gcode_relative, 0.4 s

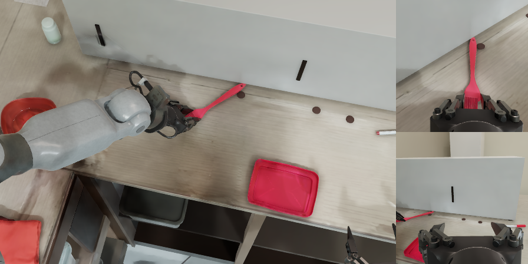R 416 -333 203, 93 26 -26, 27 -96 0, 89. L 679 81 11, 49 -42 -77, -65 -76 0, 32. Camera 121 -44 1170, 40 8 -91, 21 -98 0

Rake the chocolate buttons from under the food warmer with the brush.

T2 G91 G1 X-10.2 Y34.7 Z6.9 A0.2 B0.2 C-0.3 S0.0
